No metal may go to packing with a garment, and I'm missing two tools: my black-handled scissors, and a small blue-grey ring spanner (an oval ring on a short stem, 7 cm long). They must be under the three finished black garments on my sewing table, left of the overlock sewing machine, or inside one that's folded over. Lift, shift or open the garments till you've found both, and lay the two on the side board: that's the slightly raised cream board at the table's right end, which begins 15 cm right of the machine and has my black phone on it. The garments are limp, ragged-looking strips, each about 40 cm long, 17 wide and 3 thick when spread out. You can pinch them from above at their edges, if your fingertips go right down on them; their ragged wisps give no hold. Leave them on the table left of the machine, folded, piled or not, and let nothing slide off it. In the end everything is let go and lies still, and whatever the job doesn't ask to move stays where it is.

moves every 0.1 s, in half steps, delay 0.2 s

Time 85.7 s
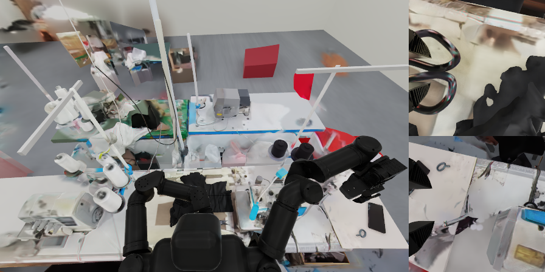C549 R653693330516599506466499594042e583651319 L492776316505600501472500596031e422697339

L500512500
L499510498e494520499
L497510499e493520497
L499510498
L499510503
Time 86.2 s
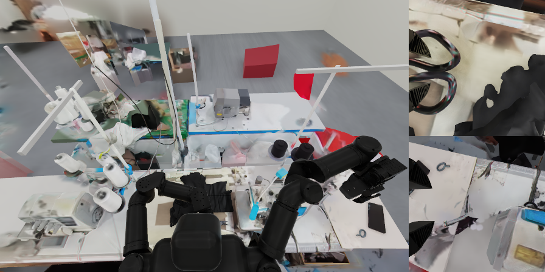C549 R653693330516599506466499594042e583651319 L492778316504600501472500596031e422700339

L498510501
L498512501
L498512501
L497510499
L497510499
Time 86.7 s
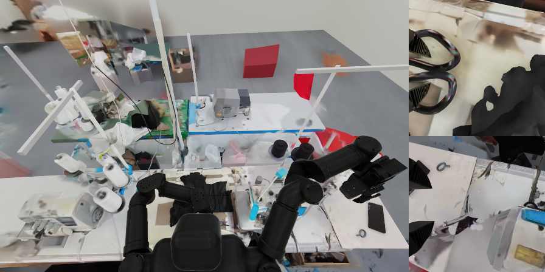C549 R653693330516599506466499594042e583651319 L493780316505600502472500596031e422702339

L500500500
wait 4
L500502500500500500517
L500502500500500500517
L500500500500500500515
L500500500500500500507
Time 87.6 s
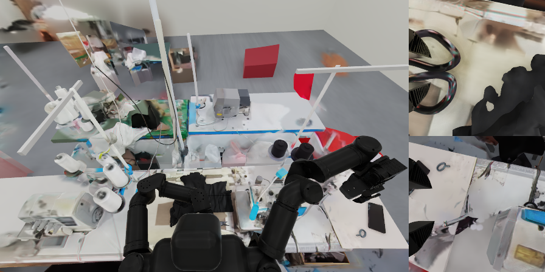C549 R653693330516599506466499594042e583651319 L493780316505600501472500596040e422702339

hold
hold
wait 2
L496458505
L492414510
L483392525
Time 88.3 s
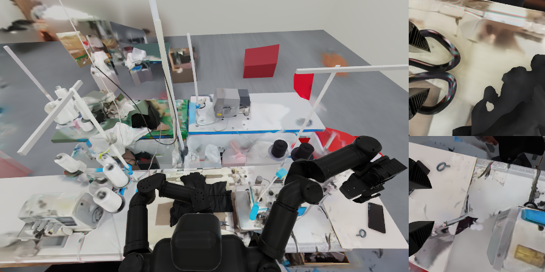C549 R653693330516599506466499594042e583651319 L492778315504600500472501596046e421698339

L475394532
L468396536
L467398537
L480438524
L496478512
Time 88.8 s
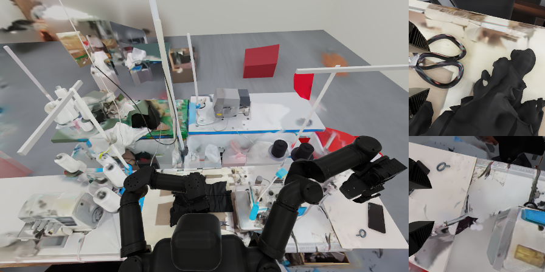C549 R653693330516599506466499594042e583651319 L486752321504600500473501596046e416682337

hold
hold
L486490511503494501500e484490493
L456464539506478501500e450462477
L425432568510460501500e415434452
L413408576514450496500e398424432
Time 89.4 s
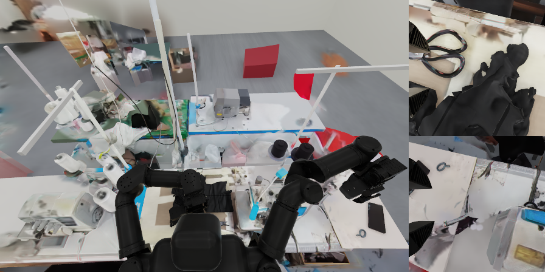C549 R653693330516599506466499594042e583651319 L480744328504600504462498593046e407673332

L422408563514452492500e407436426
L445434537509468492500e437460445
L475472513503488498500e474484474
L494494501
hold
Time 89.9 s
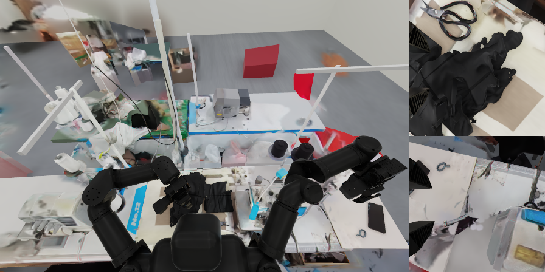C549 R653693330516599506466499594042e583651319 L467729338506599512438495579046e393663321

hold
hold
L481494512502492499500e485496488
L437480539503474498500e456488459
L390462562505456492500e423486426
L365452563506448487500e410492405
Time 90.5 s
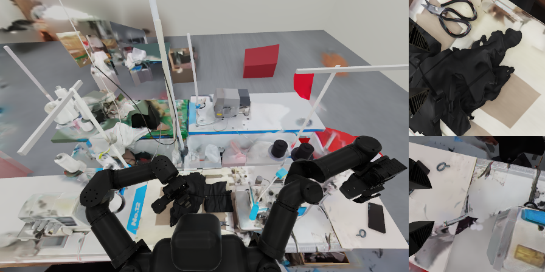C549 R653693330516599506466499594042e583651319 L461728341505599513433494574046e388662317

L373456546505452485500e420502406
L416472524504468488500e448506436
L463488509501486494500e477504472
L492498503
hold
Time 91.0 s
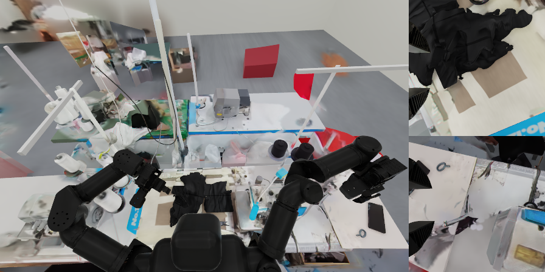C549 R653693330516599506466499594042e583651319 L437720351510598518413500549046e374661301

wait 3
R497500499501500502500e501496497
R496502498502498503500e499490494
R491504494506498506500e496482486
R484506493508496509500e493472481
R480508494510494512500e493466474
R475512497513492513500e491460468
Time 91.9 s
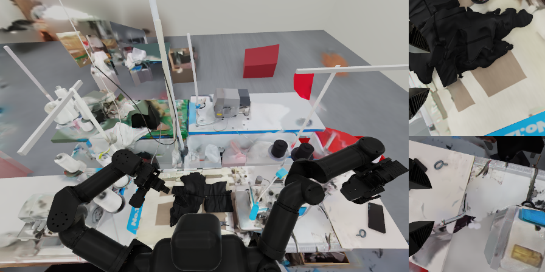C549 R652694329512599509465496594042e582648316 L437720351510598518413500549046e373661301

R469512500516490514500e489454460
R462510507517488513500e486452452
R456512513518486514500e487450445
R449508520520484513500e486450436
R443506526521480511500e484450430
